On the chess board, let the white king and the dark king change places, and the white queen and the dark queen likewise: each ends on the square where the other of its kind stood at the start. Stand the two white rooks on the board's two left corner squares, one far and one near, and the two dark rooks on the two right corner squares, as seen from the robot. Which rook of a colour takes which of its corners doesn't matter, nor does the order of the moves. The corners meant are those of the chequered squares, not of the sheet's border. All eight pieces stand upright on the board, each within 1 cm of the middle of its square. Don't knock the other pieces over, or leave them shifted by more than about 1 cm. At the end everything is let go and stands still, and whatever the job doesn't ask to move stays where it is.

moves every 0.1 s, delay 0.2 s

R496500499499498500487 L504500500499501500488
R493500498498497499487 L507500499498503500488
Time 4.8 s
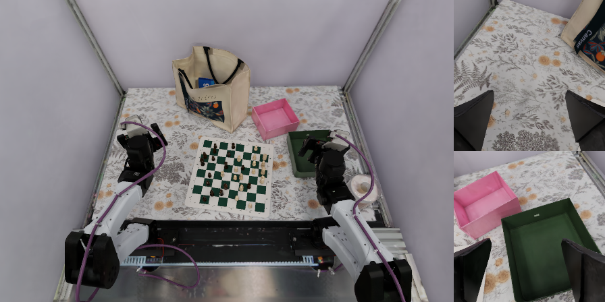C560 R578696374516517597597515481087 L418694383471523593594487532087

R474500492493489497479 L524500497493510502481
R457499486489481495487 L543499495489518503488
R435499479484471493479 L566501493484527504481
R426499474481466491487 L578503492481532504488
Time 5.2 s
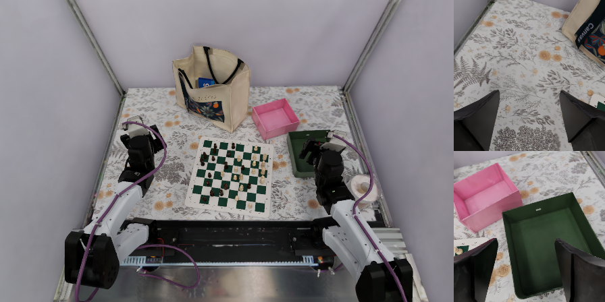C560 R572699373509524597598513488063 L422697382477530593596490527066

R420521470477463489479 L584526489477535505481
R420541467475462487487 L586549486474536507488
R429562468475466487483 L577561485475534507485
R437566471478469488491 L569558487479530505492
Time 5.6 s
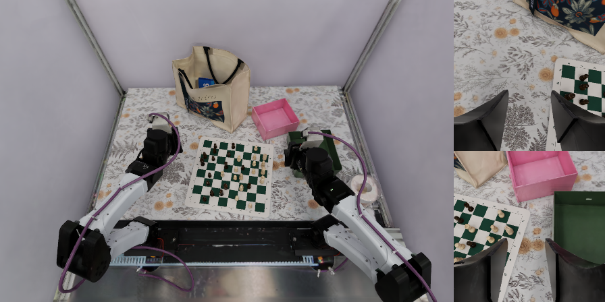C560 R546700365475540588597507525039 L448703380507548587600496494044

R457543481487479494494 L549533494488522502495
R471525490494486497500 L535511501496515499500
R484504498501492502500 L523491508503508497500
R489496503503495503500 L517483511506505496500
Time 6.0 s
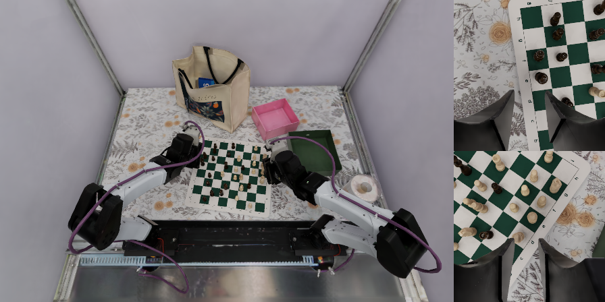C560 R532720356462564566588504547031 L463723373522570568596498471037

R492496503503497502500 L514483511506503496500
R494497502503498501500 L511484510505503497500
R496497502503498501500 L510485510505502497500
R496497502503498500500 L510485510505502498500
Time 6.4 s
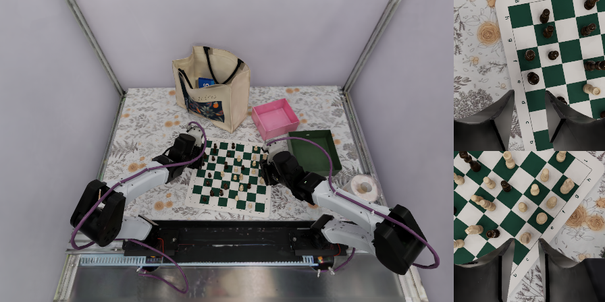C560 R530720356459563566587505549031 L464723374525569568595497468037

R497498502 L508487509505501498500
R498499501 L506491506503501499500
L502497502
hold
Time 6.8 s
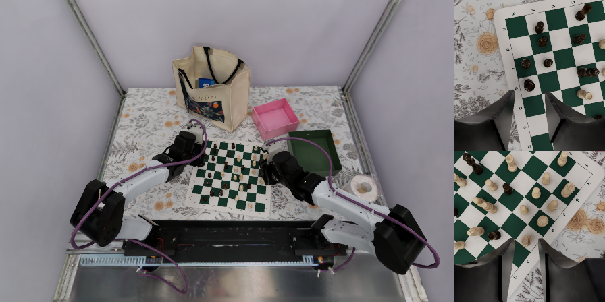C560 R529719357457561566586505551031 L467719376528565570594496467037

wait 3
R499504500499501499500 L500504502
R498507500498501499500 L501508505498500501500
R498520500495502496500 L501520505495500503500
R500527501493503495500 L501527505493500505500
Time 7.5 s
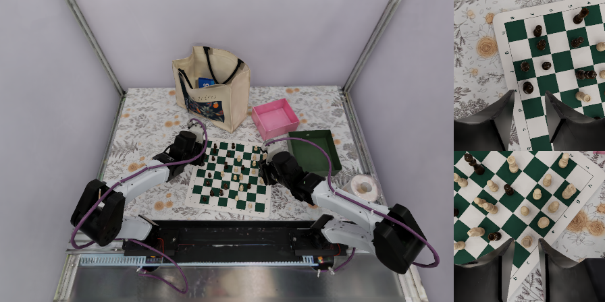C560 R528720356457562565585504552031 L467720377528566570594496466037

R501528501493503495500 L500527503493500504500
R502524502494503496500 L499524502494500504500
R501518503496504497500 L499518502495500502500
R500514504497504498500 L500514503497500502500
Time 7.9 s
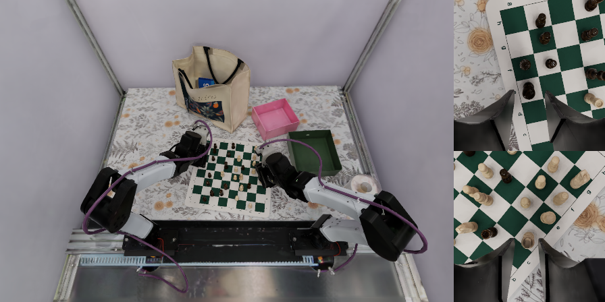C560 R528730356462571560585502552031 L467729377524573564594499466037

R500512503497504498500 L500512503497499501500
R500508503498504499500 L499510502497499501500
R500506503499504500500 L499508502
R500504504499504500500 L499507502498499501500
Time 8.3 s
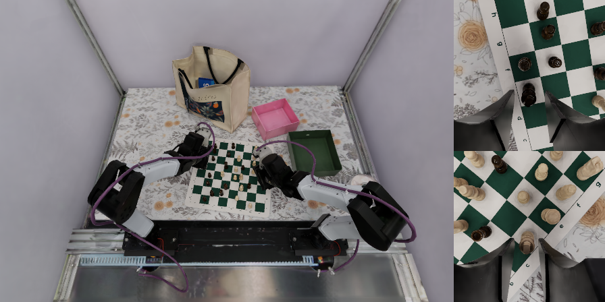C560 R529735355465575556585501552031 L467734377522576561594500466037

R500505504499504500500 L499507501
R501506503498504499500 L499508501498499501500
R500504503499504499500 L498506501
R500501504499504500500 L498504501
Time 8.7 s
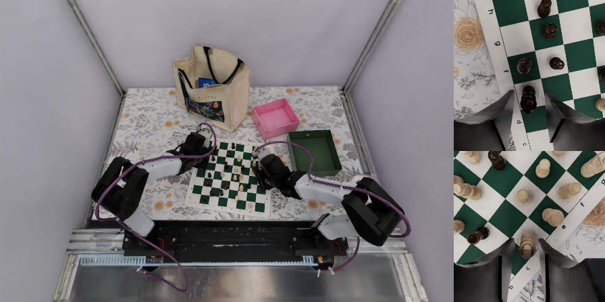C560 R528738355466576555585500552031 L468737377521578559594500466037

R499497505500504501500 L499501501
R499495505501504502500
R499495505501504502500
R499495505501504502500
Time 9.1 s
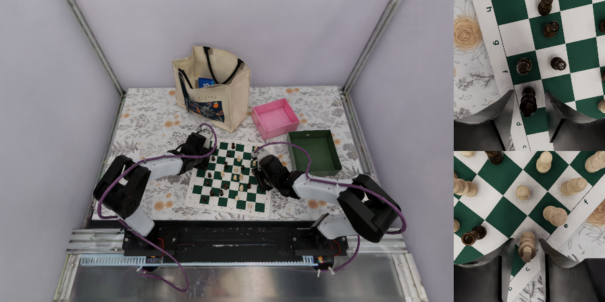C560 R529739355467577554585500552031 L468738377521578559594500466037

R499495505501503501500
R499495505
R499495504
R500497503
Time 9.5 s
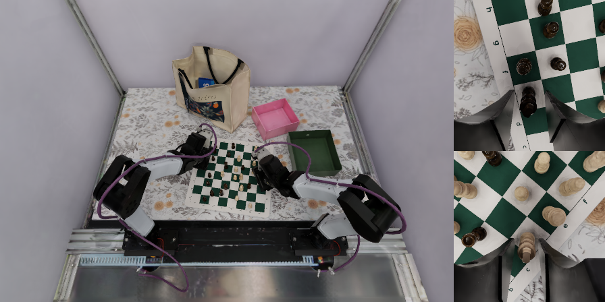C560 R529739356468577555587501550031 L468737377521578559594500466037

hold
hold
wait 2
R501500499500500500478 L499500500499500500472
R501501499500500500478 L499500500499500500472
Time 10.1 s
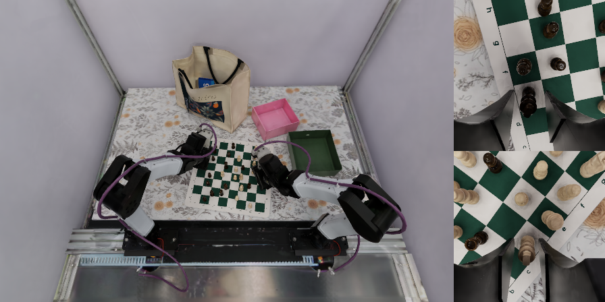C560 R528738356468576556587501549031 L468738377521578559594500466037

R501501499500500500485 L499500500499500500480
R501501499500500500493 L499502498499500501494
R501501499500500500493 L499502497499500501494
R500501499500500500493 L499502497499500501494
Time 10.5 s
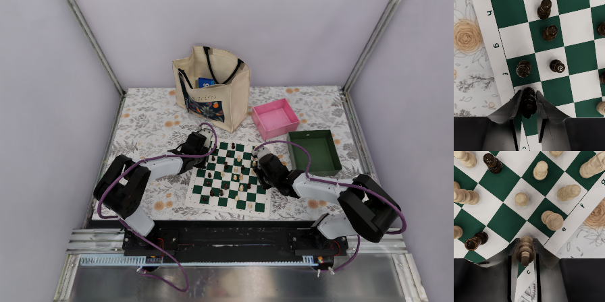C560 R528738356468576556587501549017 L468737378521578559594500466015

R498497500500499500490 L498498495499501501490
R495493501 L497494493
R480476506500496500490 L493479480499504500504
R464459512500493500490 L488464466499507500500
R443448517500488500490 L482453446500511499500
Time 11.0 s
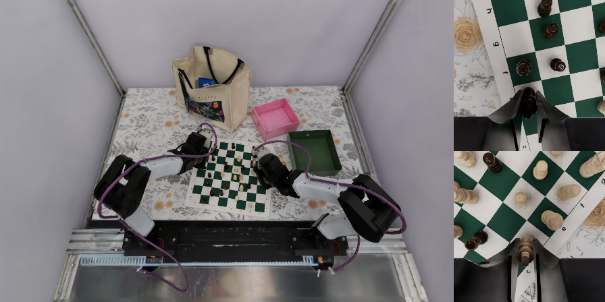C560 R528737357468577556587501549017 L467737377521579558594500466015

R433451517499485499490 L477455430500515500500
R432475513496483495490 L473479416497517502500
R432493510495481494490 L473499411494519504500
R430511510495480494490 L476515418492518506500
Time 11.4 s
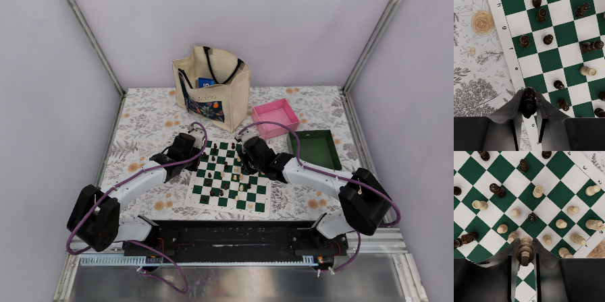C560 R506717367458571556581502558017 L462717363529573562591499458015

R428520510496479495490 L479520429492517506500
R427527511497479497490 L485519449492513505500
R427531512498479498490 L489518464493509505500
R439533508498482499490 L494516478494506504500
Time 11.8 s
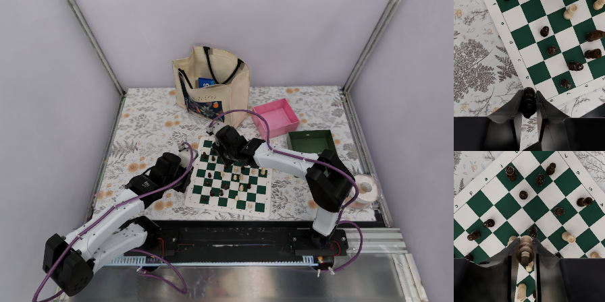C560 R483721373453575547571500570017 L456717344537574557584500446015

R450535505499484500490 L497515485495505504500
R469530499499488500490 L498514489496504503500
R479523497500491501490 L499512491497504502500
R484511497501493503490 L500511492497504502500
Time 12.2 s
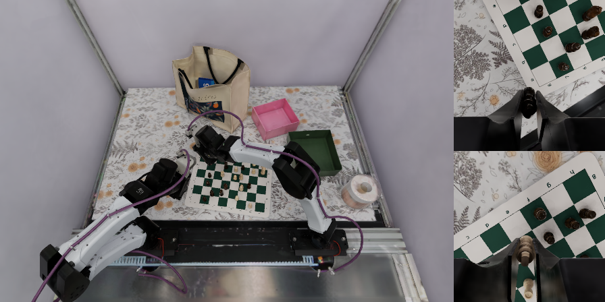C560 R469733377451578540563500578017 L455717340537576554583500444015

R485503498502494504490 L500511492497504501500
R486501497501494504490 L500509493498503501500
R488503496501495503490 L500506496499502500490
R490504495500495502490 L500502498500501500504
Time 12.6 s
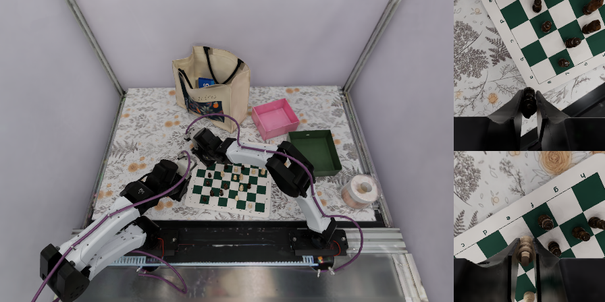C560 R468735377450577540562499579017 L455720339537578551582500442015

R491504495500495502490
R491505494500495502490
R492505495500495501490 L500499501500500500490
R495505495499497500490 L500499501500500500504
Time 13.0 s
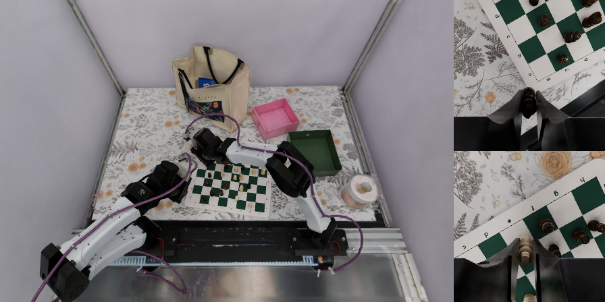C560 R467734377448576540560500580017 L455721338537578550581500441015

R498504497
hold
hold
R501497501
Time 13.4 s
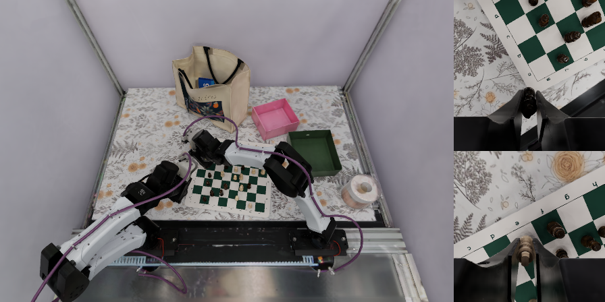C560 R465736376447576537558501582017 L455721338537578550581500441015

R501498501
R501498501
R501498501 L500499501501499500490
R501498501
R501498501 L500499501501499500504
R501498501
hold
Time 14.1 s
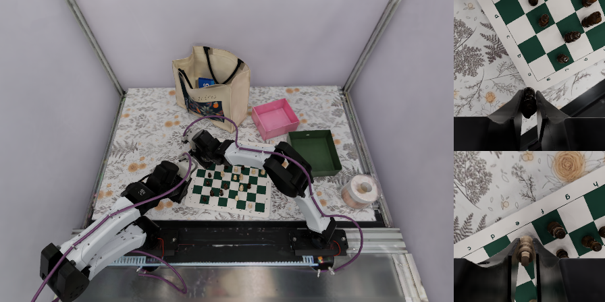C560 R465736376447576537558501582017 L455721338537578550581500441015

hold
hold
hold
hold
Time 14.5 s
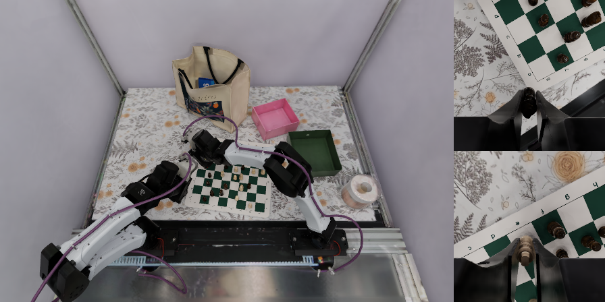C560 R465736376447576537558501582017 L455721338537578550580500441015

hold
R499500499
R499502498
R499505498500499500490
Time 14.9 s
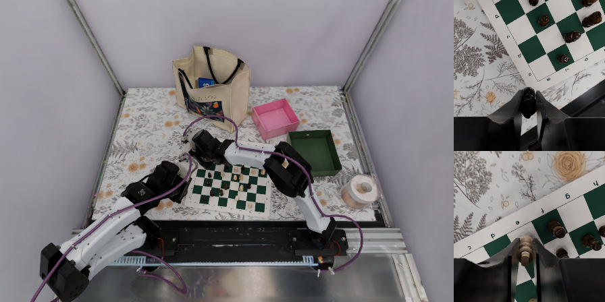C560 R465736376447576537558501582017 L455721338537578550581500441015

R499507498
R499507498
R499507499
R500507499500499500514
R500507499500499500513
R500507499500499500511
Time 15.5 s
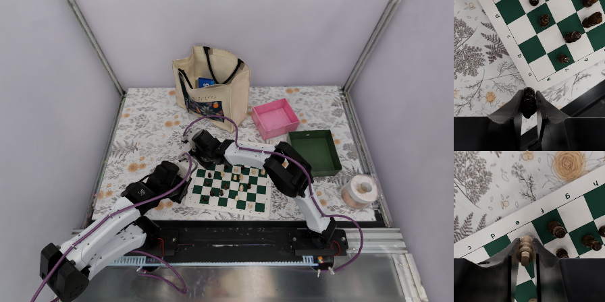C560 R465736376447576537558501582017 L455721338537578550581500441015

R500507499
R500507499
R500507499
R501503498
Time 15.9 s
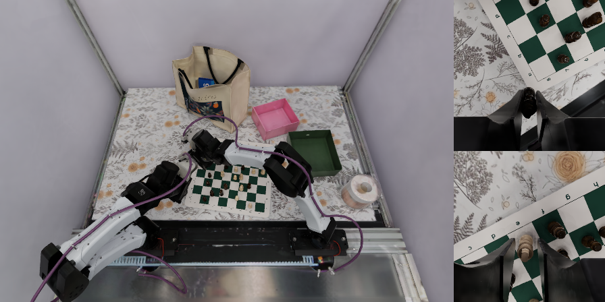C560 R465736376446576537558501582029 L455721338537578550581500441015

R502498498
R501477498
R501458499
R503437498500501499500
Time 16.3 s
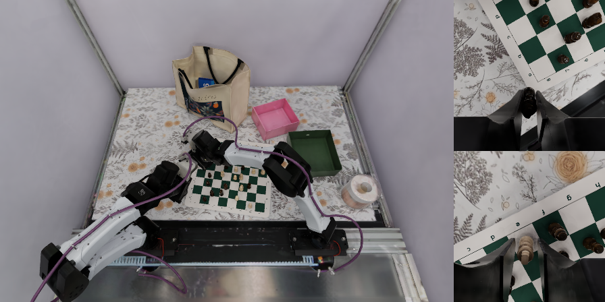C560 R465737376447576537557501582029 L455721338537578551581500441015

R504418498
R521422490500505501500
R538433482499509500500
R561456473497515499500 L500500500499500500490
